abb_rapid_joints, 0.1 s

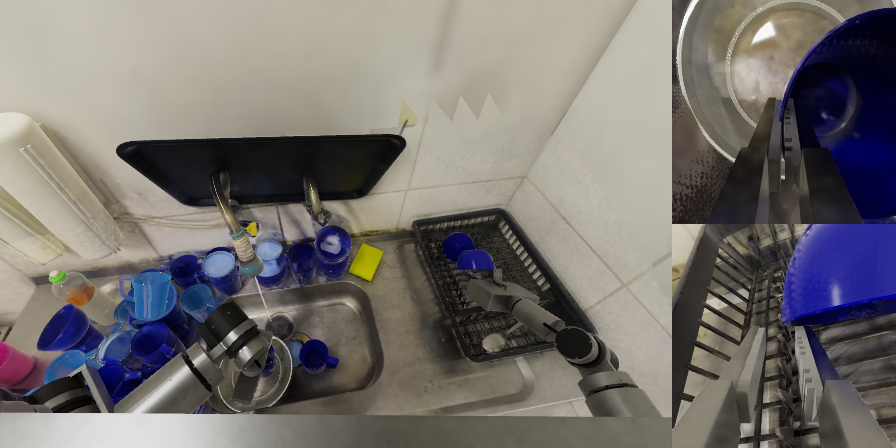R joints 103 -67 -97 -70 62 28 -23, 513 -375 221, 83 26 -50, 11 -94 -32, 15. L joints -99 -95 -47 80 12 -93 58, 286 206 111, 14 21 -97, 98 -19 10, 2. Torso joints 152. Base. Camera 81 -2 923, 66 0 -75, 1 -100 0
T_ROB_R: MoveAbsJ [102.9,-67.3,-97.3,-69.5,61.6,27.6,-22.7], vmax, fine, tool0;
T_ROB_R: g_MoveTo 15.1;
T_ROB_L: MoveAbsJ [-99.4,-95.2,-47.3,79.7,11.8,-92.7,58.0], vmax, fine, tool0;
T_ROB_L: g_MoveTo 2.0;
Set_torso [152.0];
Set_base [0.0,0.0,0.0];

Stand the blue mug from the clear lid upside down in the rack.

T_ROB_R: MoveAbsJ [101.0,-66.8,-96.1,-72.4,60.6,28.7,-21.4], vmax, fine, tool0;
T_ROB_R: g_MoveTo 13.1;
T_ROB_L: MoveAbsJ [-99.5,-95.2,-47.1,80.7,11.7,-93.8,58.0], vmax, fine, tool0;
T_ROB_L: g_MoveTo 0.0;
Set_base [-0.2,0.1,0.0];
